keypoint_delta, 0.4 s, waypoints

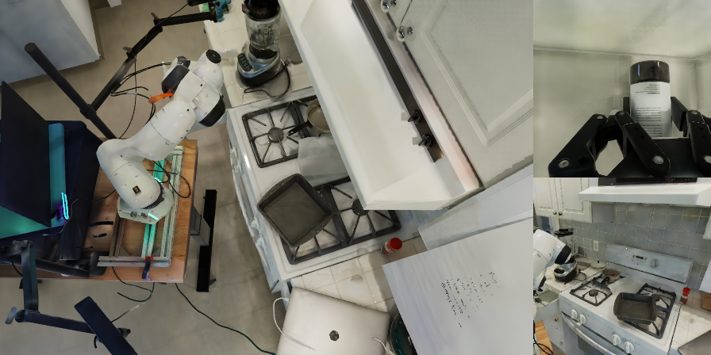R -379 1548 1006, -48 87 9, -29 -25 92, 45. Camera 1404, 0 94 34, 100 0 0

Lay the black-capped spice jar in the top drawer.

R497509502492491539515511464
